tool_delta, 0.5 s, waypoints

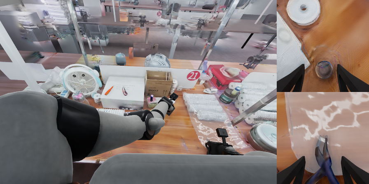R 455 669 235, 7 83 56, 99 -1 -10, 55. L 241 667 488, 39 83 40, 70 2 -72, 49. Base. Camera 689, 3 71 70, 100 -4 0

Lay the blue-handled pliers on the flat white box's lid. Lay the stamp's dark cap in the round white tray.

R499499503500500501452 L501501502500500501465 B500500500
